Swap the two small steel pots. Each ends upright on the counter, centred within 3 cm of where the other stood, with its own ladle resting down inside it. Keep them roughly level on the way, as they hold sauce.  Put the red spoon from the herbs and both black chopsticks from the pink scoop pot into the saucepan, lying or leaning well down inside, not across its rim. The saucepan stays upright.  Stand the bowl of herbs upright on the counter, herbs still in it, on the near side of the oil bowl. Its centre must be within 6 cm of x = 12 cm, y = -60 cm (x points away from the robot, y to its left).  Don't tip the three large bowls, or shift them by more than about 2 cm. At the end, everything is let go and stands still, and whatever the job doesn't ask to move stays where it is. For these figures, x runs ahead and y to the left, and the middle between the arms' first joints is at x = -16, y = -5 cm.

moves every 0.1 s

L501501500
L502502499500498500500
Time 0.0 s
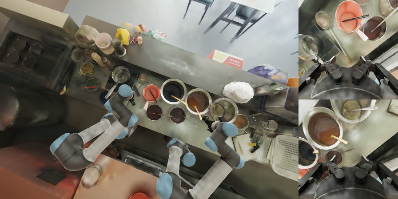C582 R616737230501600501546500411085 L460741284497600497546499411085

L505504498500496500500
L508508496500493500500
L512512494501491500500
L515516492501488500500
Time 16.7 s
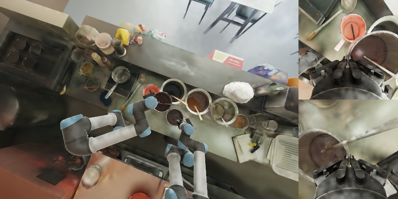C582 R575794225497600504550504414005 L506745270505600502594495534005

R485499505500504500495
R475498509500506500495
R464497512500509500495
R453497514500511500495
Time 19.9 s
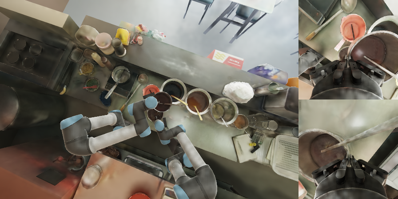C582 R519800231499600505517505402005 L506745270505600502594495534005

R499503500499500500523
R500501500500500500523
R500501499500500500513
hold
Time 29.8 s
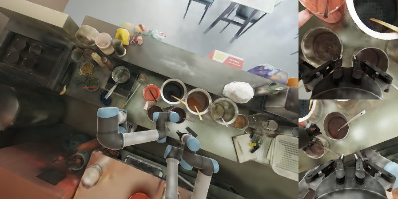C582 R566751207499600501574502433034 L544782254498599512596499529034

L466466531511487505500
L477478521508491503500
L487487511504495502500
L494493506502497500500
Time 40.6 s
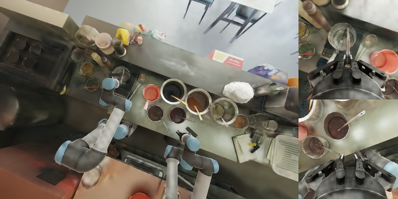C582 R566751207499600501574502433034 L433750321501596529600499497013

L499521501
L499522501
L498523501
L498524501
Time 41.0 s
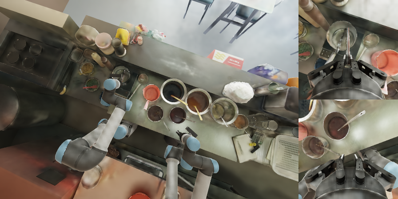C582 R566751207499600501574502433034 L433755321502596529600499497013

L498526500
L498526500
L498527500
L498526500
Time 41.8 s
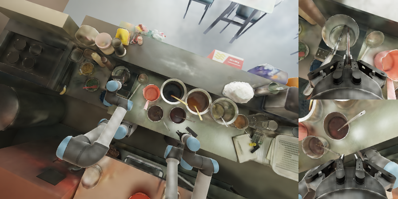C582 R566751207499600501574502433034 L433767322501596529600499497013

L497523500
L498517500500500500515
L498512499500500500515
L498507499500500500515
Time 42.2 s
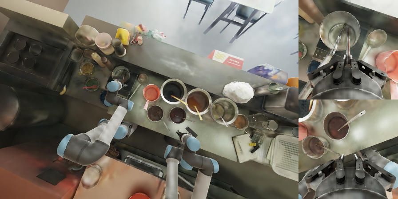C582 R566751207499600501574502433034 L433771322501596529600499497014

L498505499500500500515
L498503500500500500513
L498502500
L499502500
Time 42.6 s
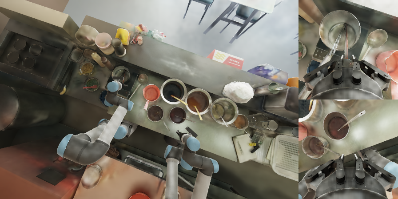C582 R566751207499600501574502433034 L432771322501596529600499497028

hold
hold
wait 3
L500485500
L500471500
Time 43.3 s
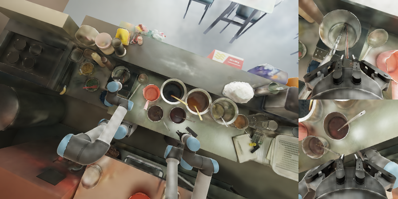C582 R566751207499600501574502433034 L432771322501596529600500497028

L491455499501504500500
L482443499501508500500
L465440497501515500506
L451441495501520499506
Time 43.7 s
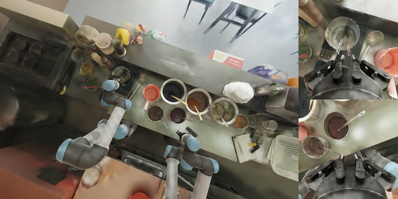C582 R566751207499600501574502433034 L428760321503596528600500491028

L440444494501525499506
L433447493502527499506
L430448493502529499500
L428449492502530499500
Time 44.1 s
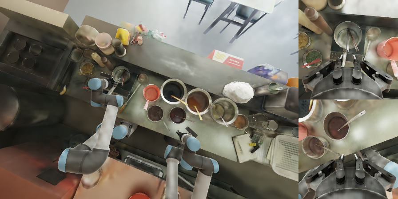C582 R566751207499600501574502433034 L413748320510596527595499469034

L427449492502530499500
L427450492502530499500
L433454493502527499500
L439458494502525499500
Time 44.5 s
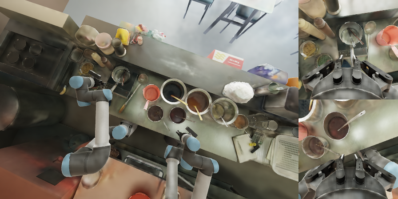C582 R566751207499600501574502433034 L396737318517595525585499447034

L456469495501518499500
L471479497501512500500
L484487498501507500500
L492493500501503500500
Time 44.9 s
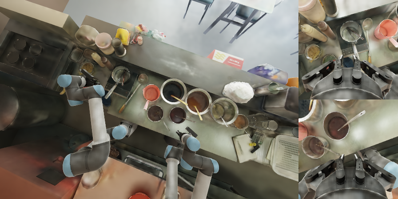C582 R566751207499600501574502433034 L387731317521595523578499437034

L496496500
L498497501
L499498501
hold
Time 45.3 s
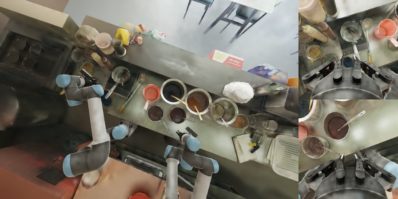C582 R566751207499600501574502433034 L387730317521595524577499436034

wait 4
L499502501499501500500
L494506503499503501500
L486512507499506501500
L476520512499510502500
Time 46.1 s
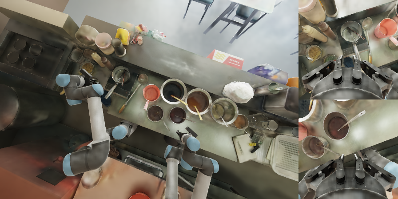C582 R566751207499600501574502433034 L385731318521595523576499435034

L466528516498514502500
L456537519498517502500
L446547521498521502500
L438556520498523502500
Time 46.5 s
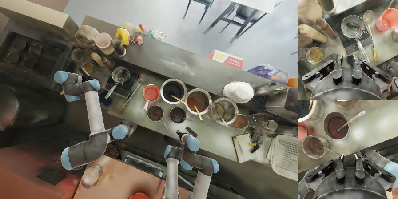C582 R566751207499600501574502433034 L376740322522596518567499425034

L431564518499526501500
L426571515499527500500
L423576510500528499500
L422580505500528498500
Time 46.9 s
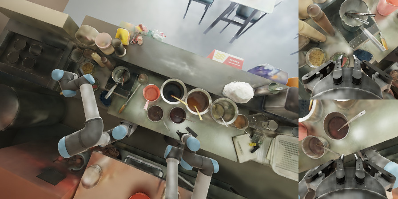C582 R566751207499600501574502433034 L359756326525596512549498413034

L423583500501528497500
L427583495502526497500
L432580491502525496500
L439575488502522496500
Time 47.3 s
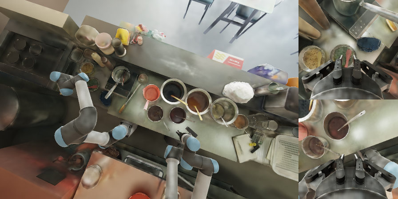C582 R566751207499600501574502433034 L341775325529595507528498404034

L448566487502519496500
L458555487502515496500
L470540489502511497500
L481526493502507498500
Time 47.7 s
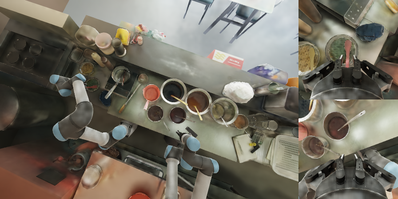C582 R566751207499600501574502433034 L331789322533594504515499401034

L489515495501504499500
L494508498
L497504499
L498502499
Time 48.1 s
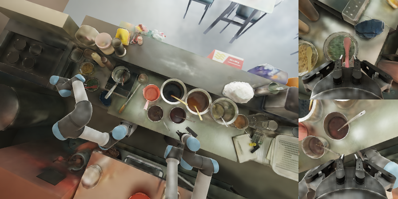C582 R566751207499600501574502433034 L329792322534594504513499401034

L498502499
L499501499
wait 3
L501506501
L501512503
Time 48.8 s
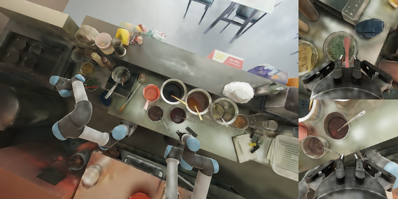C582 R566751207499600501574502433034 L328792322534594504512500401034

L502517504
L503522504
L504520504
L506521503
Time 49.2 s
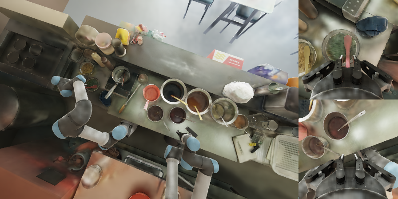C582 R566751207499600501574502433034 L328796323534594504512500401034

L508522502
L508519501
L508516501
L508513501
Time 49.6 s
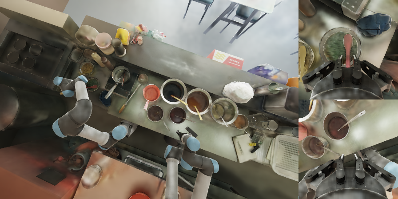C582 R566751207499600501574502433034 L329801323533594504512500401034

L507509501500500499466
L506507501500500499466
L505504500500500499466
L504503500
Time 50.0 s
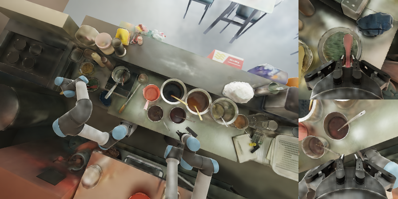C582 R566751207499600501574502433034 L330802323534594504512500401021

L504502500500500500475
L503502500499500500484
L503502500499500500484
L503501500499500500484
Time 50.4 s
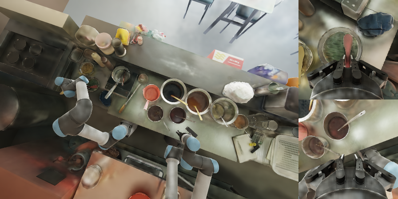C582 R566751207499600501574502433034 L330802323534594504513500401016

L502501500
L502501499
L502501499
L502501499
L502488499
L503476499
L515460503498496502490
L527446509497492504490
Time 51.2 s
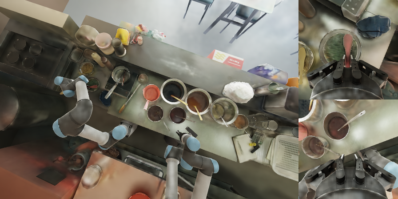C582 R566751207499600501574502433034 L331799323534594504513499401016

L543441514496487507490
L556441518494483510490
L565444520494481511490
L570446521493479512490
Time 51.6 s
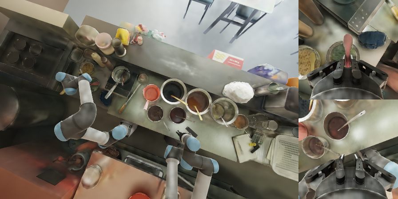C582 R566751207499600501574502433034 L343785327527596503526496403016

L555459516495484510490
L556459516495483510490
L557459516495483510490
L563455518494481511490
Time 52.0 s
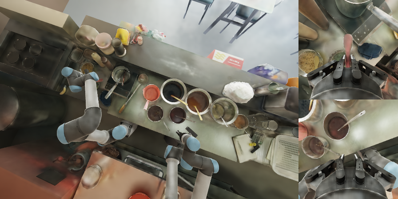C582 R566751207499600501574502433034 L357776332518598501540494409016

L568452519493480512490
L571450520493479512490
L555460515494484510490
L556459516495483510490
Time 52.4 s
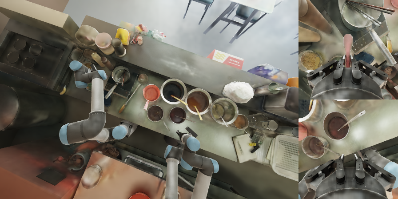C582 R566751207499600501574502433034 L373766336509600497555492417016

L557457517495483510490
L563453519494481511490
L568450520494480512490
L571448521493479512490
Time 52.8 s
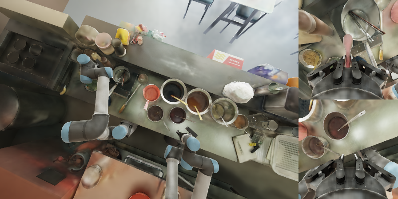C582 R566751207499600501574502433034 L388756341501600492568493427016

L555458516495484510490
L556458516495483510490
L557457516495483510490
L555459516495483510490
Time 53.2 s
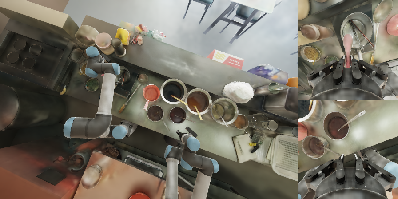C582 R566751207499600501574502433034 L402746345494599487578496438016

L553462515495484509490
L539471511496489507490
L526481507498493505490
L514488504499496503490
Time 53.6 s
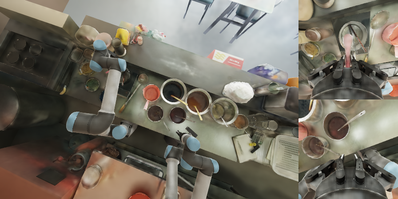C582 R566751207499600501574502433034 L412739347490598482584499446016

L507493502
L503496502
L501497501
L501498501
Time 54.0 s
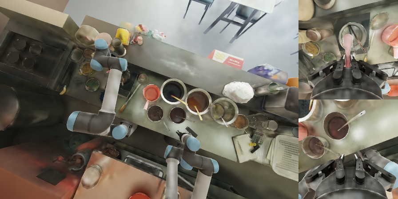C582 R566751207499600501574502433034 L413738348489598482585500447016

hold
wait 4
L500512503
L500543510
L501583516
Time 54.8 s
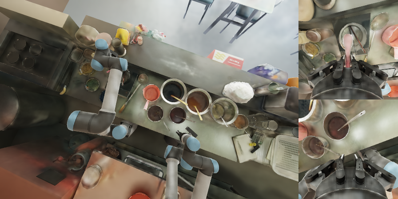C582 R566751207499600501574502433034 L413741349489598482585500447016

L500618517
L500602513
L499606506
L498587501
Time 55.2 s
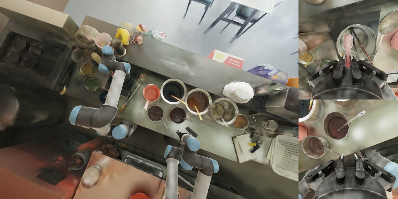C582 R566751207499600501574502433034 L414766353489598482585500447016

L497564498
L497542497
L497524497
L497512498
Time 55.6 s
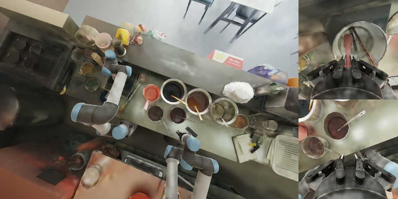C582 R566751207499600501574502433034 L414778353489598483585500447016

L498507498
L498503499
L499501499
hold
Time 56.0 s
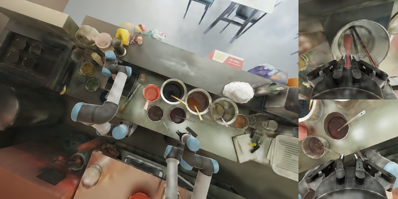C582 R566751207499600501574502433034 L413780353489598482585500447016

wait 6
L500498501
hold
hold
L500504501
L500509500
L500514500
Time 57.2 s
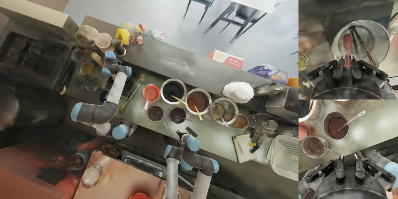C582 R566751207499600501574502433034 L413780353489598482585500447016

L500519499
L500517499499500500514
L500514499499500500512
L500511498499500500512
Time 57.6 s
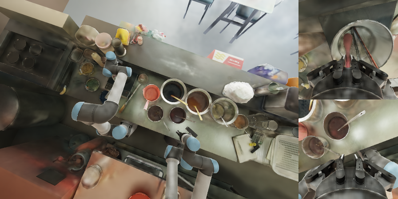C582 R566751207499600501574502433034 L413782353489598483585500447016

L500508498499500500512
L500507497499500500512
L500506497
L500505498
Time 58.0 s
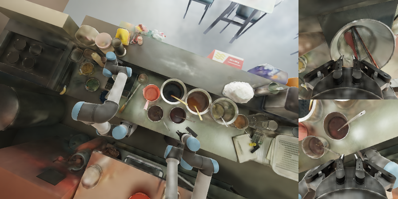C582 R566751207499600501574502433034 L413784353489598483585500447028

L500504498
L500502499
hold
hold
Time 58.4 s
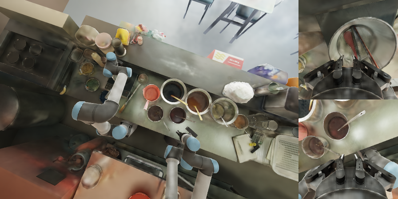C582 R566751207499600501574502433034 L413785352489598482585500447028

hold
L500487501
L500475501
L494459500500499498500
L489445499501497497500
L474442495501492492500
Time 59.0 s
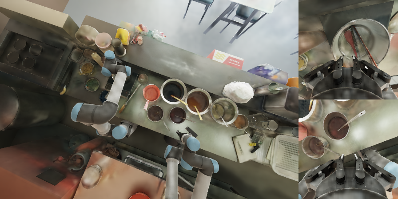C582 R566751207499600501574502433034 L412778352490598481585498448028

L461443492502488489500
L456450491502486487500
L454457491502486487500
L466468493502489490500
